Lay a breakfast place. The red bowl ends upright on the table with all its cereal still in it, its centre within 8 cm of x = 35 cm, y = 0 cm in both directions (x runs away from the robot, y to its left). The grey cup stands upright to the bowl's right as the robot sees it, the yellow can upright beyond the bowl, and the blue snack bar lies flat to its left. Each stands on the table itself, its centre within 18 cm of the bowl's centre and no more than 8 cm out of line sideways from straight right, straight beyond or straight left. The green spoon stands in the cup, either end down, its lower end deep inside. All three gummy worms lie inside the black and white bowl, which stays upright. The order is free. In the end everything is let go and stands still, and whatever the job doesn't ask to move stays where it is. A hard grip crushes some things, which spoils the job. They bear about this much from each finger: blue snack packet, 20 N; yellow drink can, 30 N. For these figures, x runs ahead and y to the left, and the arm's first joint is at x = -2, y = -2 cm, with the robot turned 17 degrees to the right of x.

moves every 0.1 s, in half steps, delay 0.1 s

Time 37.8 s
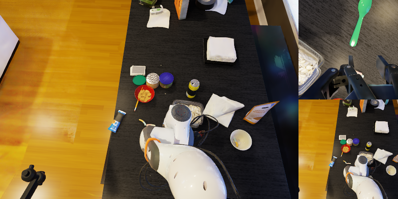C563 R520741329494600505416498446042e521600238

R495582539472526483500
R504562528478520486500
R510556519481518488500
R516548509482516487500
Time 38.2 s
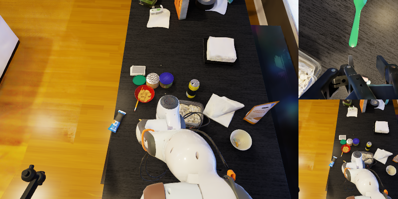C563 R515753336499600494410497456042e521608253

R520542505482516487500
R517538502485514487500
R516532501487512488500
R517528499487510488500
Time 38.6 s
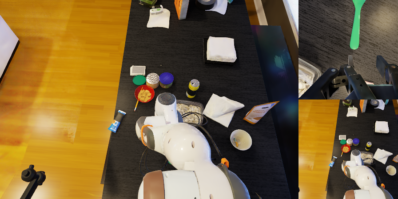C563 R515758337501599490408496461042e521612258

R518524498487510488500
R518522498489510488500
R520522496489510488500
R520518496489508488500
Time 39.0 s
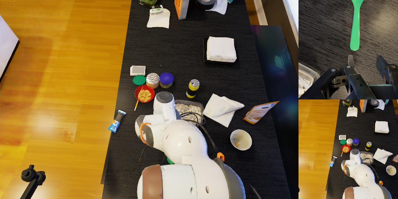C563 R514762338502599486406497465042e520615262

R519512493491506489500
R521506495492504491500
R521502492492504491500
R522502490492504491500
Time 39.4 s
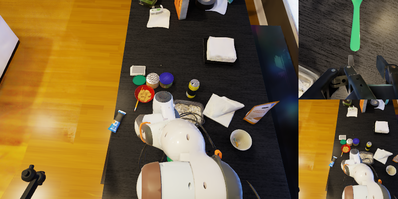C563 R514764338503599485406497466042e520617264

R522500490494504492500
R517502493495502493500
R510502495
R504502498
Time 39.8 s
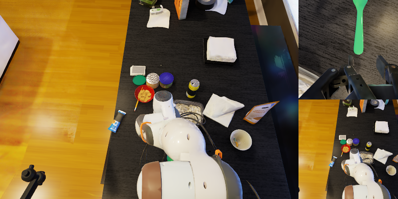C563 R516764338506598482406499467042e520617264

hold
hold
hold
hold
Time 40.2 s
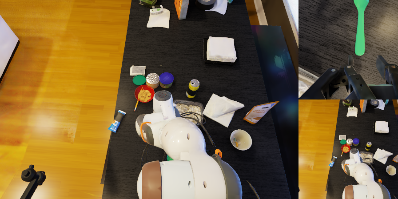C563 R517764337506598482405500467042e520617264

R500518497486502495500
R501538496471502490500
R500556500463502488500
R499568510461502487500
R499562513468502490500
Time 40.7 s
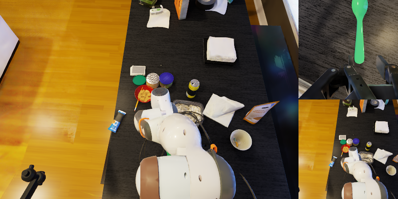C563 R517767335511594468405500468042e518623269

R502556513481502494500
R503546511491500498500
R503534505
R503524503
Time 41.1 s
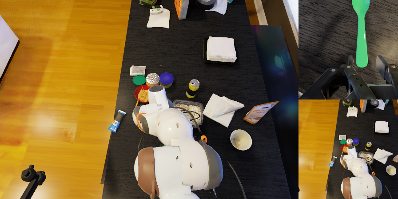C563 R517776336514590459405500469042e517633276

R500520500
R500518500
R499520499
R500520500
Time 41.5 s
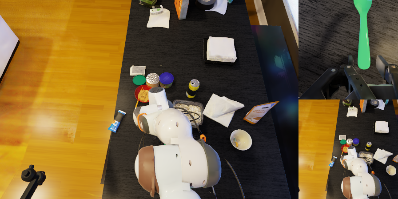C563 R518778335514589457405500469042e517635278

R499516501
R499512504
R497508506
R496506507
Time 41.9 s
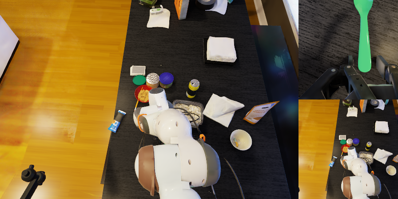C563 R518780334514589457405500469042e517636278

R496506507
R497506506
R499506504
R499504501
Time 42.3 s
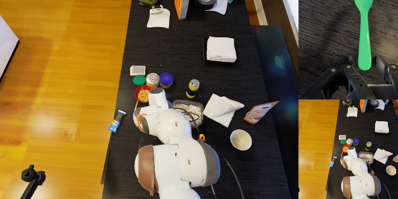C563 R518780335514590458405500469042e517636278

hold
hold
hold
hold
R500498497500500500460
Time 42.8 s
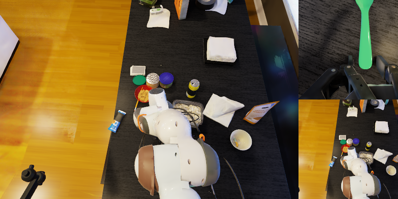C563 R518781336514590458405500468042e517636279

R500498497500500500460
R500498497500500500461
R501498496500502500470
R503498494500502500479
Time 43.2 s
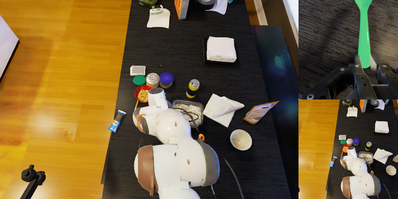C563 R517780336514590459405500468021e516636278

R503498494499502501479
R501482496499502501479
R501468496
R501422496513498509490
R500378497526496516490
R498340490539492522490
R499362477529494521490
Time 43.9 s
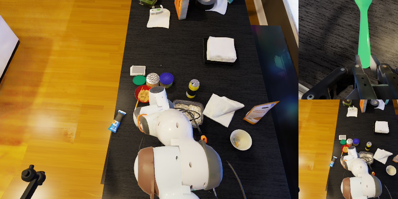C563 R518774339513593466405501467021e517630275

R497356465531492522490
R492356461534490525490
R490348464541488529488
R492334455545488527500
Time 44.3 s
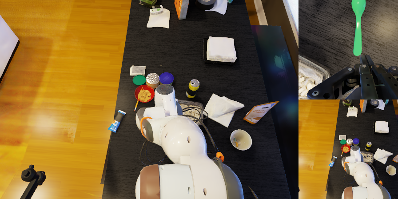C563 R518755340504599484407498465002e519614259

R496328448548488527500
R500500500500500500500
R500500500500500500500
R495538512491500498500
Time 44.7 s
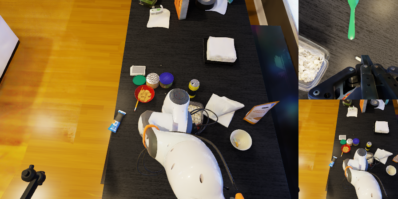C563 R518736338494600502408495462000e520602242

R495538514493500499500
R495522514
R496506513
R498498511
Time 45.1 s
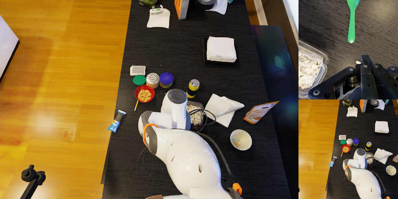C563 R517741339494600499408494462000e520604246

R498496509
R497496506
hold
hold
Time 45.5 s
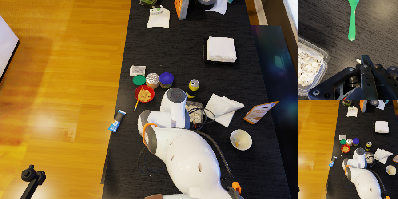C563 R517740340495600499408495462000e520604246

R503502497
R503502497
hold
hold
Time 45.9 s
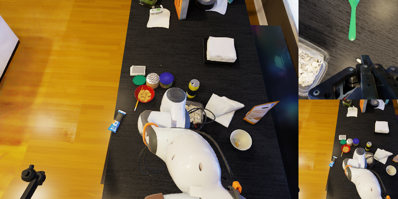C563 R517741340495600499408495462000e521604247

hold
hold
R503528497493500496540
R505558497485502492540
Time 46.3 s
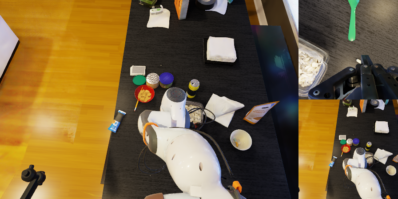C563 R517741340495600498408495462002e521605248

R506586500478504488539
R504602504477504487530
R503610508475504486522
R506610511475502486513
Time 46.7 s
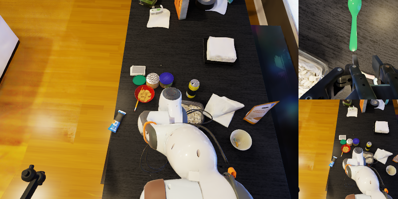C563 R518751338500599488407496463033e521610255

R506608511476502484505
R508598512478502486500
R508586512481502485500
R508572512485502487500
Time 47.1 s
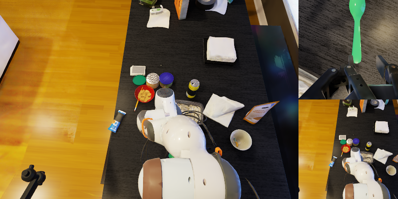C563 R518766338506597476406497465042e520620267

R508550512488500489500
R506540508494500492500
R506532505497500495500
R506528503
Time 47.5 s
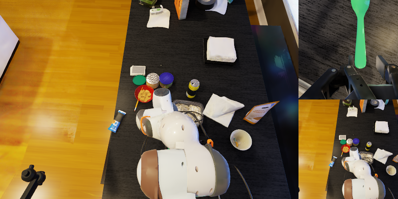C563 R518775338508595470406498466042e519628273

R506524500
R506522500
R504522501
R506522503
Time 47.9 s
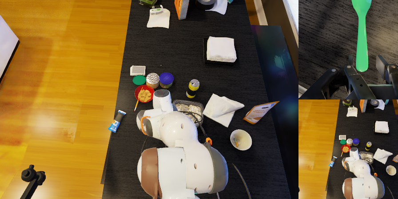C563 R519778338508595469406497466042e519630275

R504522504
R503518505504498496500
R505514507505498497500
R503510508505498497500
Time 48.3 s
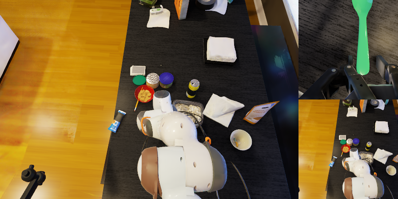C563 R519780337509594468406497466042e519631276

R503508508505498497500
R503506508505498497500
R503506508505498497500
R500506506
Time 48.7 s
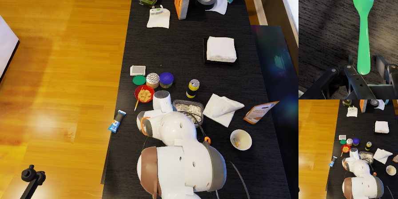C563 R519780338509595469406498466042e518632276

R499504501
hold
hold
R501500496
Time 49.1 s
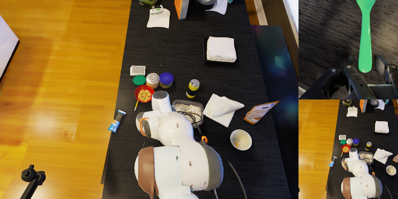C563 R519781339511595470406500465042e517632276

R501500496
R501498496500502500460
R501498496500502500460
R501498496500502500461
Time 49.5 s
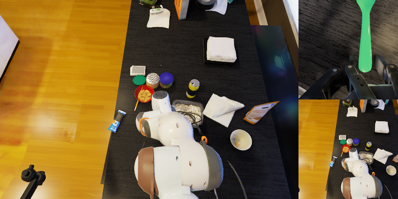C563 R519781339511595470406500465034e517632276

R501494493500502500470
R501494493499502501478
R500494492499500501479
R500478492499500501479
R500464492
R500418494513498509490
R497374495526496516490
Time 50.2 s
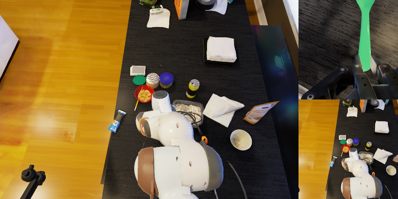C563 R519780339511595471406500465021e517630275

R497336492538492523490
R497362479528492520490
R495354469531490522490
R491354468534490525490
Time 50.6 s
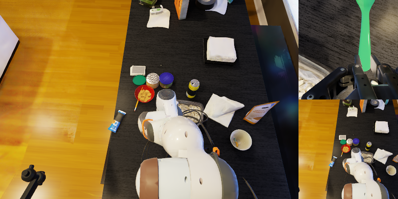C563 R520763342505599487407500464021e519618264

R486344471540488528490
R490330464544486526490
R493324456547486526490
R492326440548486524490
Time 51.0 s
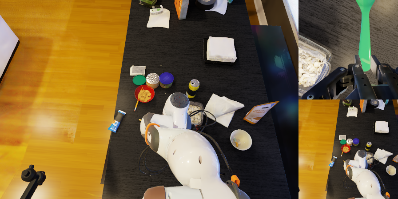C563 R519743342491599507408495461021e521605247

R492330425549484523490
R489348401549484520490
R486362383551484518490
R492388377546486514490
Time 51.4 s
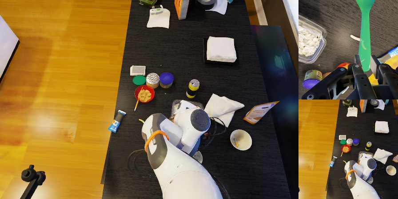C563 R518723336478594527410492457021e517596225

R496408381542486513490
R495420388539486513490
R490440418530488511490
R512428427535486515490
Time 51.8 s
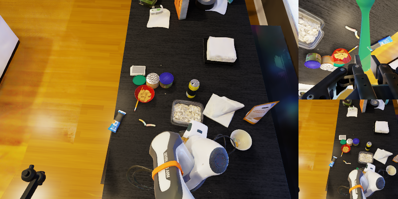C563 R520710319471584546412495453021e514595196

R537414431541484520490
R558412447545484522490
R566414462545484522490
R560422478543486517490
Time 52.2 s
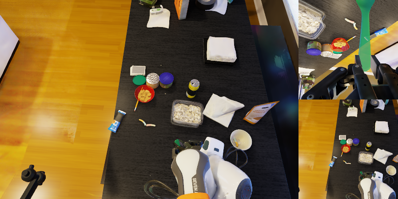C563 R528702310463574556414494450021e515599179

R545436489535486512490
R538454496530488511490e498504493
R534466504527488508490e502496510
R536470508526490507490
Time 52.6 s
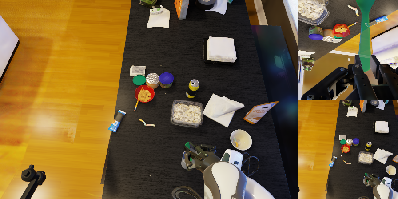C563 R536697307456562565415495447021e517601173

R536476511523490504490
R532478512519492503490
R529480515517492502490
R526478516517492502490
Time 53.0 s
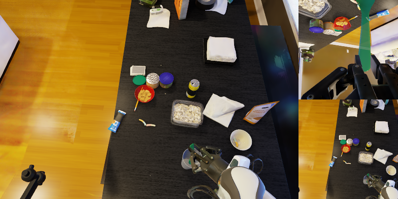C563 R541697306453556568416496445021e519601174

R526478516517492502490
R526478516517492502490
R524478516516494501490
R518476516514494499490
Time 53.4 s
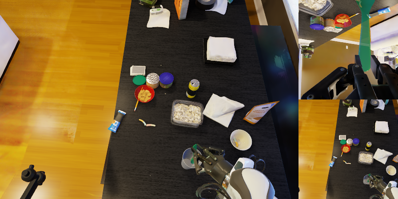C563 R544697305451552570417496445021e521600176

R512476516511494499490
R507474517511494499490
R507474517511494499490
R507474517510494498490
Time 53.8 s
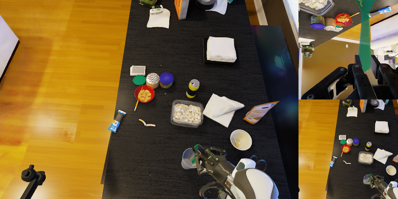C563 R545698306451552570417496444021e521599178

R507474517510494498490
R506478514510496498490
R506488508507498498490
R503496503
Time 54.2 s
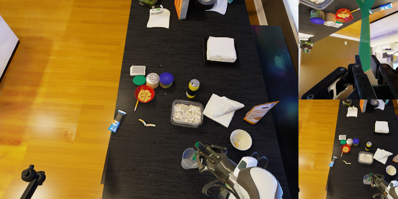C563 R545695307450549571418498443021e522599178

hold
hold
hold
hold
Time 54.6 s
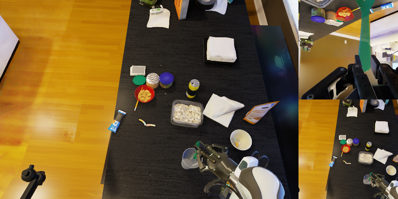C563 R546695308449548572418500442021e522599180

hold
R499530499
R499560499
R497588497
R497608497
R496614499
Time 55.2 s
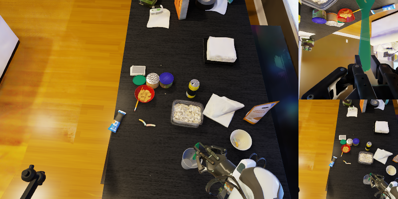C563 R546701307450547573418500443021e523597184

R496592502496496499490
R497592503496496499490
R500592506
R503598505
